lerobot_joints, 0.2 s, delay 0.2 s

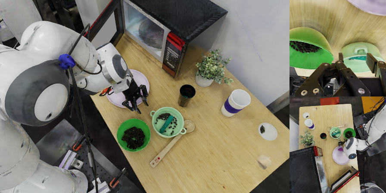R joints 16 14 -3 -137 -48 129 142, 453 -16 94, -3 -60 -80, 100 -3 -1, 49. Camera 172 -264 940, 35 29 -89, 64 -77 0
{"j1.pos": 16.2, "j2.pos": 14.1, "j3.pos": -3.3, "j4.pos": -136.7, "j5.pos": -48.2, "j6.pos": 128.5, "j7.pos": 141.5, "grip.pos": 56}

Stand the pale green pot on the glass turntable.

{"j1.pos": 17.6, "j2.pos": 20.6, "j3.pos": -3.6, "j4.pos": -130.1, "j5.pos": -50.7, "j6.pos": 124.8, "j7.pos": 144.8, "grip.pos": 57}
